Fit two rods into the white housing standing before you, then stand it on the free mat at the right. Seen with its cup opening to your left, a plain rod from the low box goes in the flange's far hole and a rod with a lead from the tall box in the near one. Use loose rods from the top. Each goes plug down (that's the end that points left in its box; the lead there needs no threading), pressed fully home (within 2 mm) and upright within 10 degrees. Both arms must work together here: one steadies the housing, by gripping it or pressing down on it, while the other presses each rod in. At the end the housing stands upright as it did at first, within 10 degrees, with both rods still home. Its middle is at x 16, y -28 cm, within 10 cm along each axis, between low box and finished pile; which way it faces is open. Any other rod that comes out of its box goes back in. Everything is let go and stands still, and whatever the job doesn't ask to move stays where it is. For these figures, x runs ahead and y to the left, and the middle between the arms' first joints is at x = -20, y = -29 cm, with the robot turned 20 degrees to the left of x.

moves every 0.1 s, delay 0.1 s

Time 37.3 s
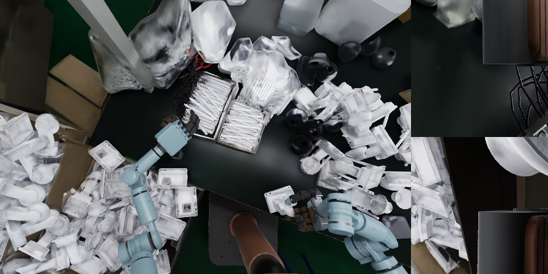C586 R584736192403523501486438577077e645691178 L469743277458582539553487584129e452705174

L500502500
L500502500
L499502500
L500502500
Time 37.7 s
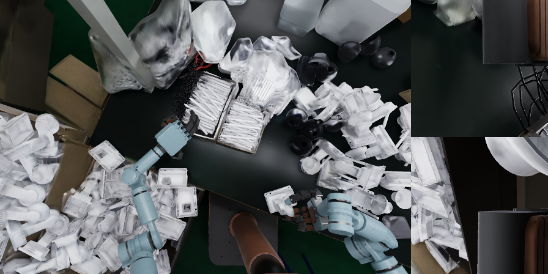C586 R584736192403523501486438577077e645691178 L469744277459582539553487584129e452705174

hold
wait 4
L500501499
L499501498
L499501498
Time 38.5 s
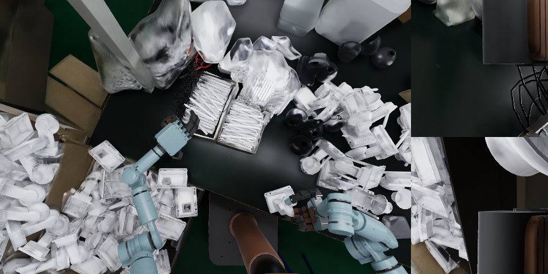C586 R584736192403523501486438577077e645691178 L469744277459582539553487583129e452705174

L500502498
L500502498
L500502499
L500502499
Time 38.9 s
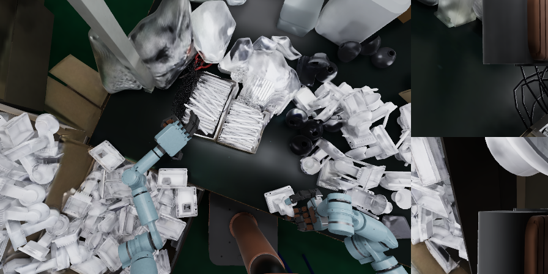C586 R584736192403523501486438577077e645691178 L469744276459582540553486583130e452705173

L500502498
L499501498
L499502499
L500502499
